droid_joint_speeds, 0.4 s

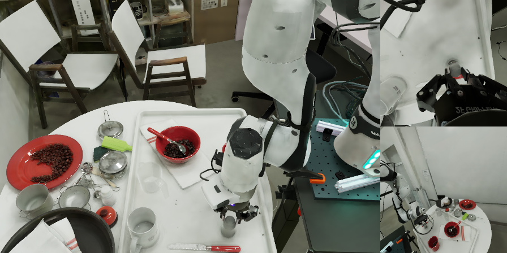R joints 19 41 -5 -141 -49 183 -7, 363 159 77, 0 0 -100, -96 29 0, 33. Camera 461 573 875, 3 -70 -71, -100 -5 0

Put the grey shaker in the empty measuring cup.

[-0.16, -0.18, 0.15, -0.09, 0.02, -0.13, -0.07, 1.00]
